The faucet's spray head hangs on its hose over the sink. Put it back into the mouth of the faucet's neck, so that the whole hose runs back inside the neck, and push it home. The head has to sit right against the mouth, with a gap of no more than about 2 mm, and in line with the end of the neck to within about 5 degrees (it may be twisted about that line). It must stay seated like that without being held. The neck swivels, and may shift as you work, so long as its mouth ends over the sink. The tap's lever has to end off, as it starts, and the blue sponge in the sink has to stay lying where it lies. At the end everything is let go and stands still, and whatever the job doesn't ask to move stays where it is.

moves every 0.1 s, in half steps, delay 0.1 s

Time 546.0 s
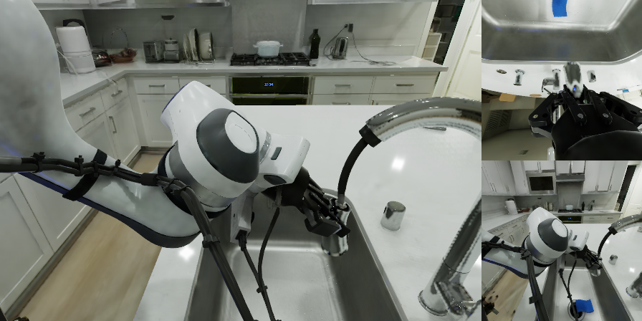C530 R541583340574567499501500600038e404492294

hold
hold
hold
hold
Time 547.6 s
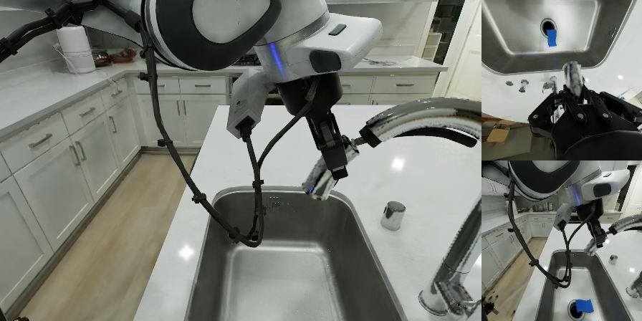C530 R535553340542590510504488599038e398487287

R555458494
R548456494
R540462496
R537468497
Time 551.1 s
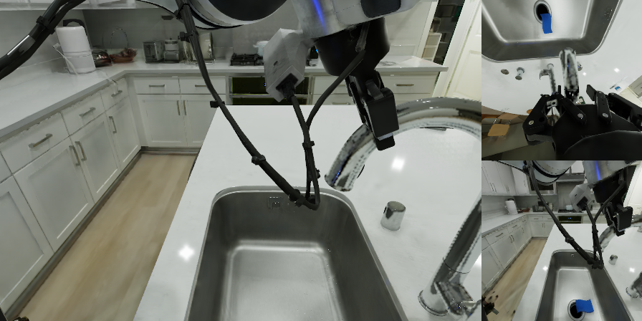C530 R547539340548587513504483598068e404491287

R397492492493502515515
R371468490494502517506
R348456488494502522500
R337456488494502522500
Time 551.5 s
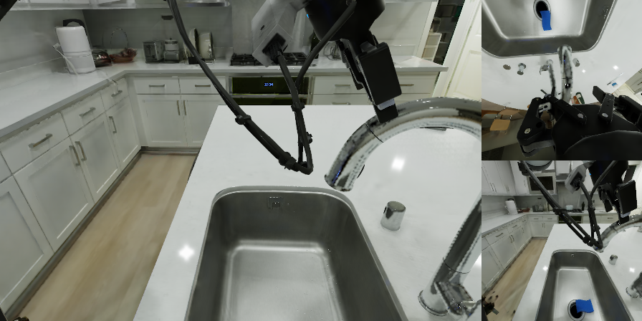C530 R542526340551585513504483598088e399487287

R363498487494500522500
R394544490493500524500
R424582491494500525500
R441600493494500525500
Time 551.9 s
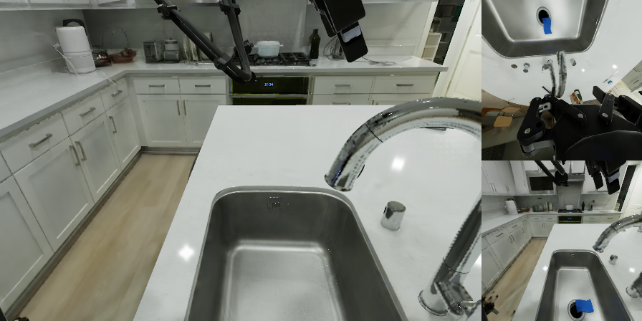C530 R530511339552585512504483598088e389482286

R449602495494500525500
R450594493495500523500
R453584493495500520500
R460570492495500516500
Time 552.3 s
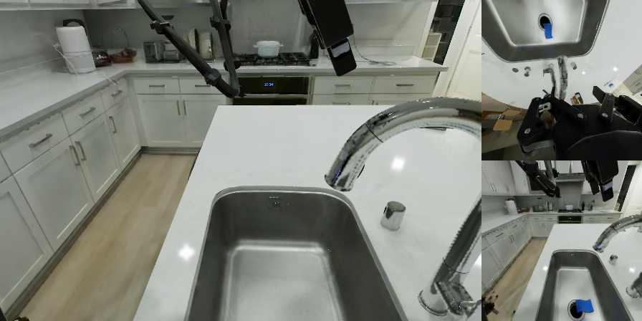C530 R528515339548587512505484599088e388482285

R469556493494500513500
R479544497497500510500
R489528498
R498516499
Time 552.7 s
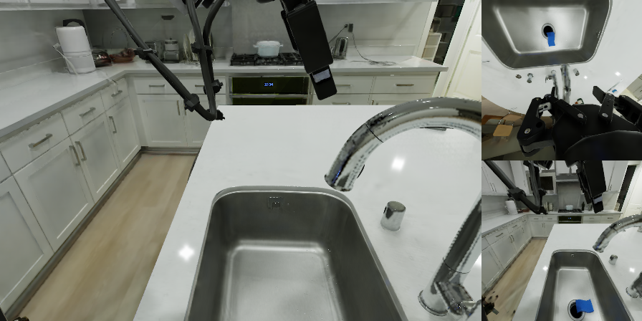C530 R523522339543590510506486599088e386481285

R503504499
R503498502
R505496503
R505496503
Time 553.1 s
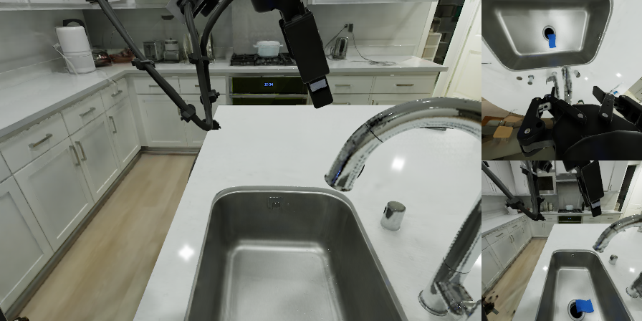C530 R523524338542590510506486599088e386481285

R505496503
R505496503
R505496503
R505496503
R505496503
R505498503
R503498502
R503500502
R503502502
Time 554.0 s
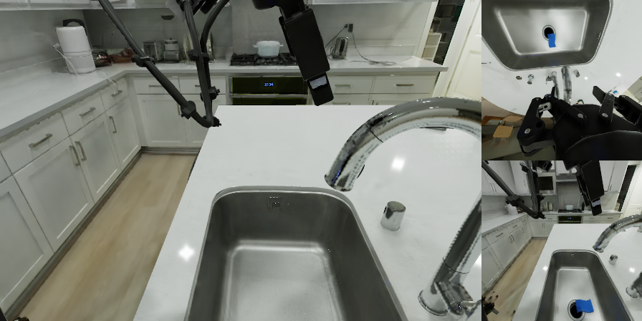C530 R523523338542590510506486599088e386481285

R503502502
R503502502
R503502502
R503502502
R503502502
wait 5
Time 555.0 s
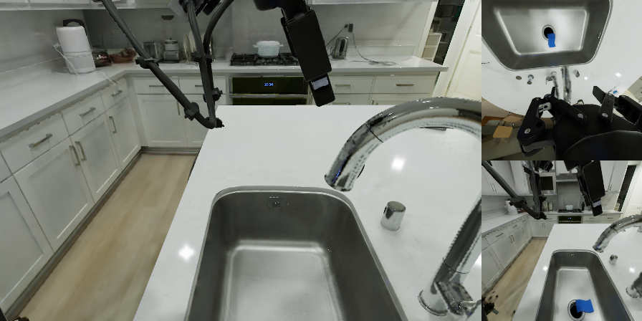C530 R523523338542590510506486599088e386481285

hold
hold
hold
hold
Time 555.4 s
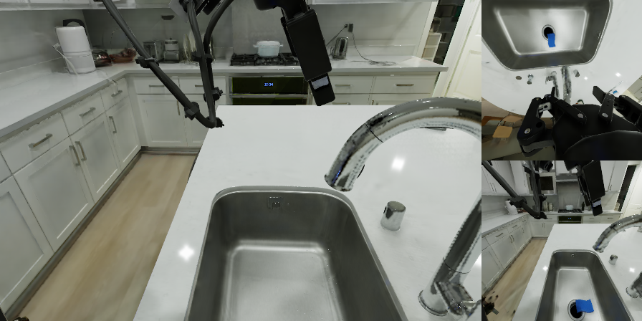C530 R523523339542590510506486599088e386481285

hold
hold
hold
hold
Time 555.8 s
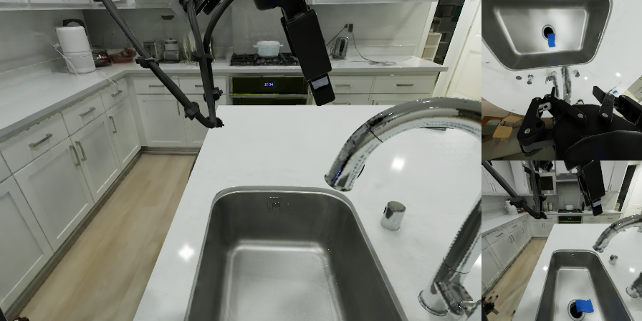C530 R523523339542590510506486599088e386481285

hold
hold
hold
hold
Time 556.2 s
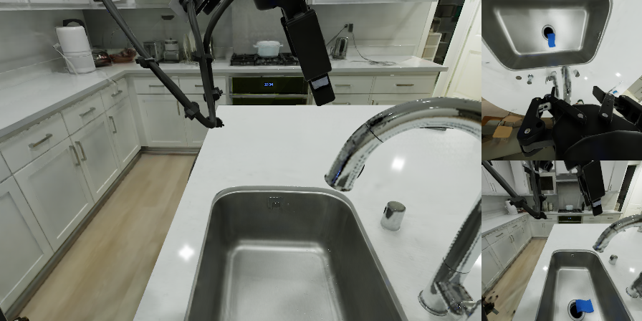C530 R523523339542590510506486599088e386481285

done
